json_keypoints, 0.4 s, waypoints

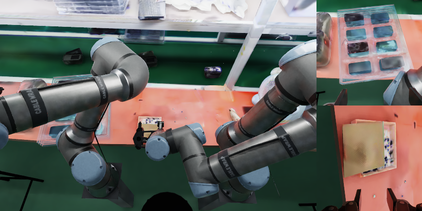R 187 39 114, 54 -2 -84, 84 -6 54, 40. L 115 511 379, 49 -2 -87, -1 -100 2, 88. Camera -196 24 954, 54 3 -84, 3 -100 -2
{"right": {"points": [121.8, 41.3, 214.7, 161.4, 41.0, 97.5, 212.0, 37.3, 130.1]}, "left": {"points": [56.7, 513.9, 483.5, 114.4, 457.5, 379.6, 115.7, 565.0, 377.7]}}

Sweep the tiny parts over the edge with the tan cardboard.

{"right": {"points": [116.0, 53.3, 210.4, 155.6, 52.0, 93.1, 206.4, 50.2, 125.9]}, "left": {"points": [55.5, 514.4, 484.5, 112.9, 458.2, 380.4, 114.3, 565.7, 378.6]}}
